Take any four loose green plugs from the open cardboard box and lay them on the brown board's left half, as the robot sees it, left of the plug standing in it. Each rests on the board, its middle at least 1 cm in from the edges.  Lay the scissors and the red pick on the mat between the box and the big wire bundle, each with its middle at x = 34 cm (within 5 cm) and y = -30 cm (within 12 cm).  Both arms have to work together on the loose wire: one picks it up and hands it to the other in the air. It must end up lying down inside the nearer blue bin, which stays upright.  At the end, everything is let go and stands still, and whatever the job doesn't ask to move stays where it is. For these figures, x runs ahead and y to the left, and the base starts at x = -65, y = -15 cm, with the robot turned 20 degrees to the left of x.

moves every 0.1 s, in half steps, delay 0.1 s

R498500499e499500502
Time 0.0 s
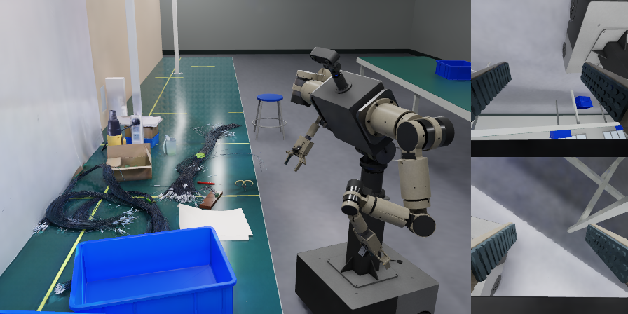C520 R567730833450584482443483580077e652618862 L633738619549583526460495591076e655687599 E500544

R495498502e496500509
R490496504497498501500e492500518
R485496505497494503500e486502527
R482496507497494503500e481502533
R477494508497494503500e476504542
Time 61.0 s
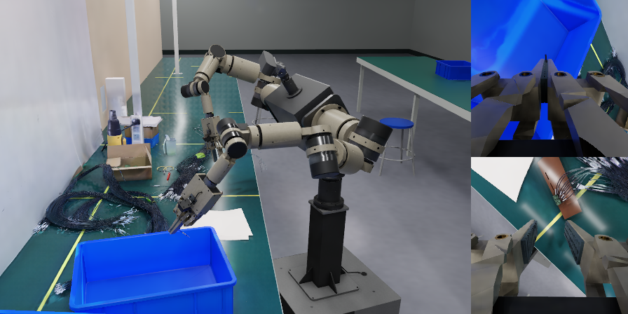C520 R478673713520596479434529569034e472570788 L452667538446584506435454561000e551602562 E479566

L501656490478484471500e430560558
L504674498472486466500e419580577
L505646510472492472500e433582578
L501594514481498485500e463554552
L500536508494500496500e487522519
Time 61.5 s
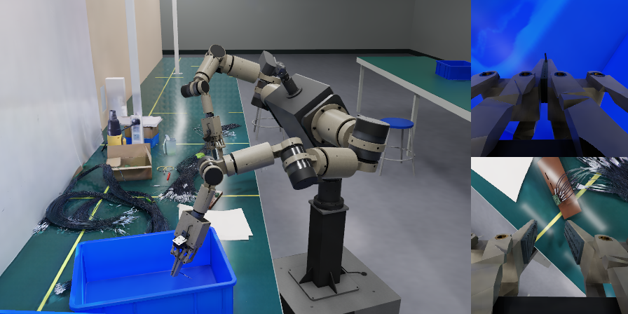C520 R478673714520596479435529570034e472570788 L452701539465592483423482562000e539614573 E479566

L500506502
hold
hold
hold
L500500500500500500526
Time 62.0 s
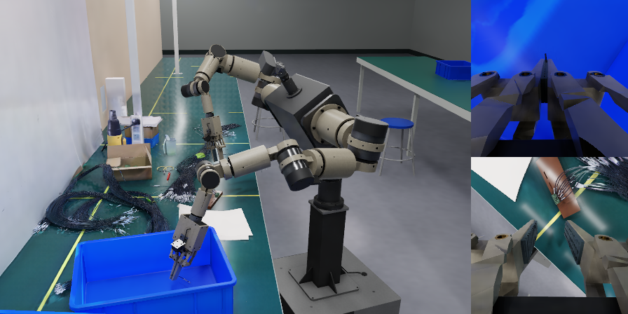C520 R478673714520596479435529570034e472570789 L451701540465592483423482562003e537615575 E479566

L502500500500500500526
L502500500500500500521
hold
hold
hold
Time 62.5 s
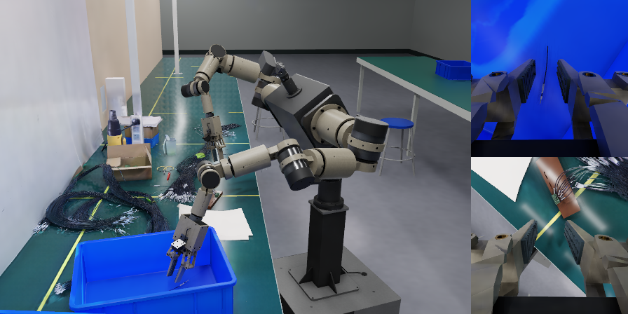C520 R478673714520596479435529570034e472570789 L451701540465592483423482562026e537615575 E479566

hold
hold
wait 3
L498480496504502502500e504494494
L496430492515504511500e526462463
L494372494525508523500e556428431
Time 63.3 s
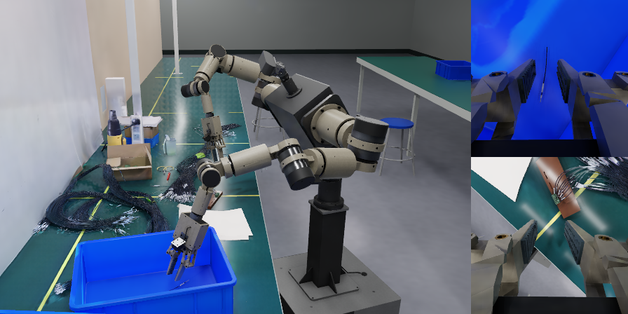C520 R478673714520596479435529570034e472570789 L451695539462592489425476562026e541611571 E479566

L496330500528512531500e578416420
L500328506526514533500e577432434
L502380506517512525500e554460459
L502454502506506508500e519486487
L500492500
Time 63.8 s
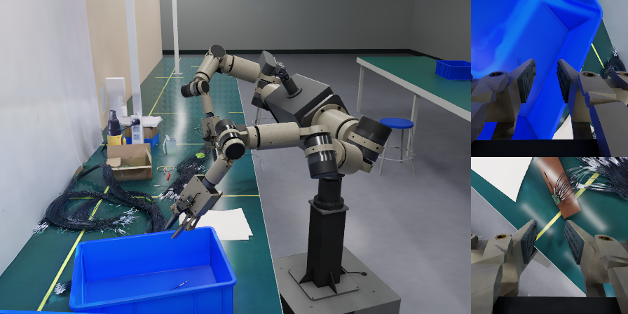C520 R478673713520596479434529569034e472570788 L452662539443582510439450562026e555597557 E479566

hold
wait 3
B505501504
B510502508
B515503512
B518503513
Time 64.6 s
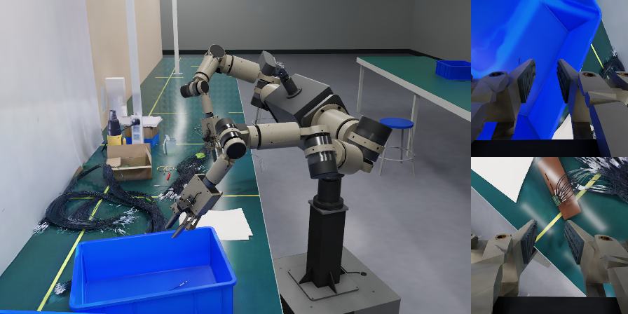C520 R477673712520596479434529569034e470570786 L451662538443582510439450562026e555597556 E479566

B519503514
B519504515
B519504516
B519504516
B519504516
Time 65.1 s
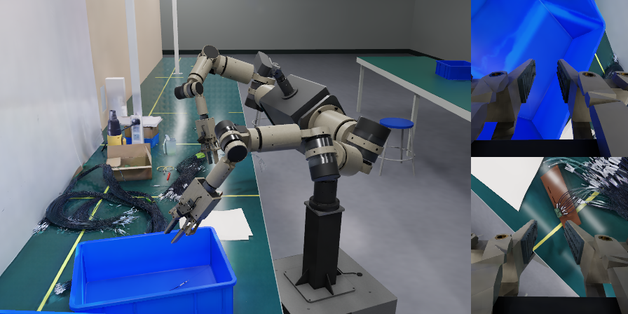C520 R472673705521596480432529567034e463570779 L453662530443582508437450559026e555597552 E479566

B519503516
B519503515
B519503515
B519504515
B519504515
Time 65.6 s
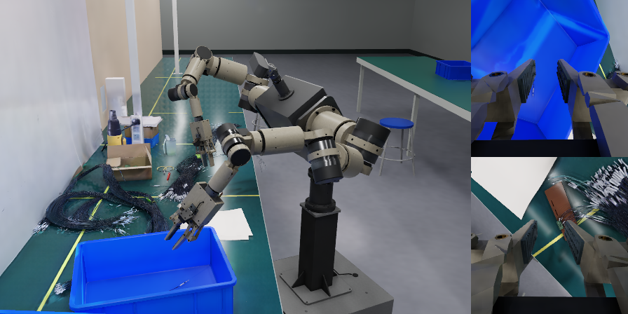C520 R467673696521596480429529564034e455570770 L455662521442582505435450557026e556597547 E479566

B519504515
B519504515
B518503515
B519503516
B519503516
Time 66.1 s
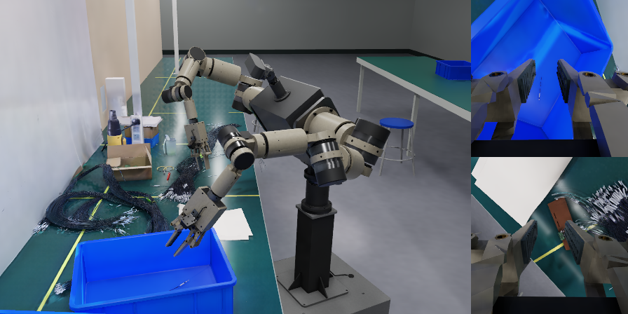C520 R463673689522596481427529562034e449570763 L457662513442582504433450555026e557597543 E479566

B519504515
B519504515
B519504515
B519504515
B519503515
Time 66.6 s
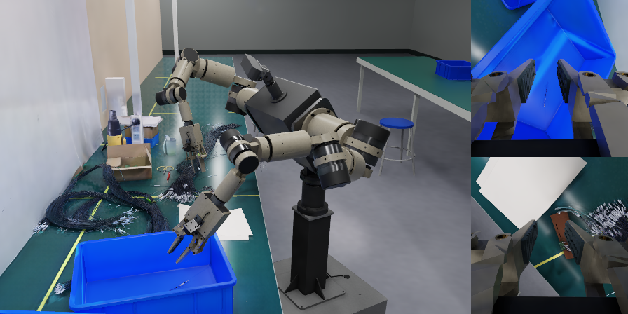C520 R459673681523596482425529559034e442570753 L459662504442582501431450552026e558597538 E479566

B519503516
B519503516
B519504516
B519504515
B519504515
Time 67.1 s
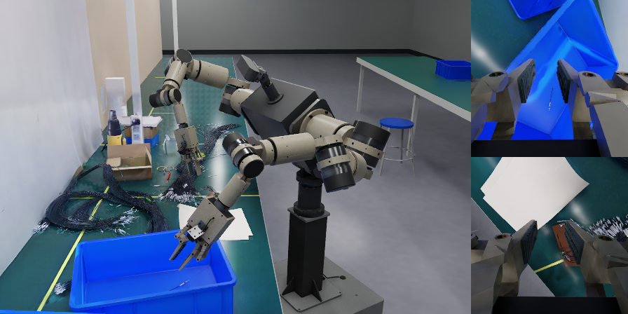C520 R455673672523596483422529556034e436570745 L462662496442582499429450550026e560597534 E479566

B519503515
B514502511
B509502507
B505501504
hold
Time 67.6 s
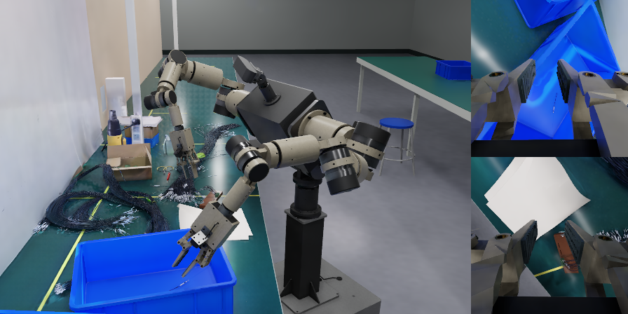C520 R453673667524596483421529554034e432570739 L464662491442582498428450548026e561597531 E479566

hold
hold
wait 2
R478500511501502502500e497496510
R418496540503512513500e498482537
R348486583505524526500e501464573
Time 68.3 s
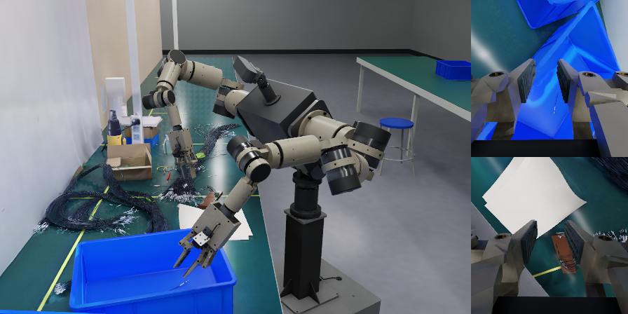C520 R440673673515597484423522559034e433566748 L466662490442582497427450547026e562597530 E479566

R301472633507532533500e506454605
R282460684509540536500e516452635
R300454724509548534500e527460653
R338458749507550527500e539476665
R385476759503550518500e545498671
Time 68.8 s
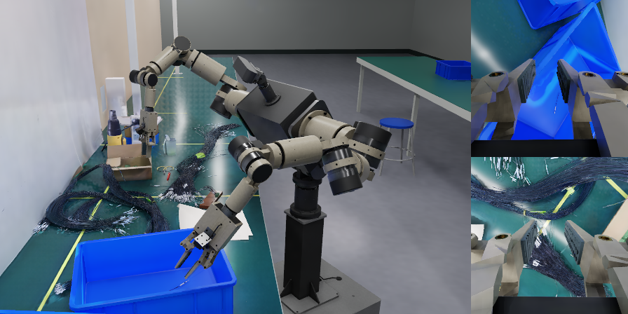C520 R390663730481598493451497587034e438560781 L466662490442582497427450547026e562597530 E479566

R438502736500544508500e547518657
R478526704496538501500e548534640
R506542657495530496500e540544615
R518542600495518496500e529540581
R514528554495510496500e518528548
